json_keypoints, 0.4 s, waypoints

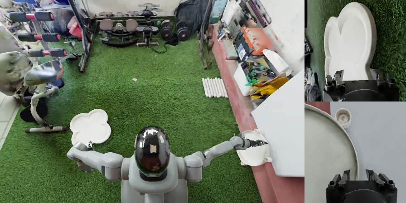R 253 -951 311, 4 -96 -27, 1 -27 96, 38. L 283 639 74, 80 28 -53, -50 -18 -84, 65. Camera -93 -9 1641, 49 2 -87, 2 -100 -1
{"right": {"points": [247.6, -835.1, 343.0, 252.5, -942.8, 282.7, 253.3, -958.4, 339.0]}, "left": {"points": [187.8, 604.4, 138.0, 262.0, 630.9, 38.0, 304.6, 646.1, 109.5]}}

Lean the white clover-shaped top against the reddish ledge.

{"right": {"points": [246.5, -801.7, 350.9, 251.3, -908.9, 289.3, 252.1, -925.2, 347.4]}, "left": {"points": [204.2, 609.6, 98.7, 277.9, 636.0, -1.7, 321.1, 651.4, 70.3]}}
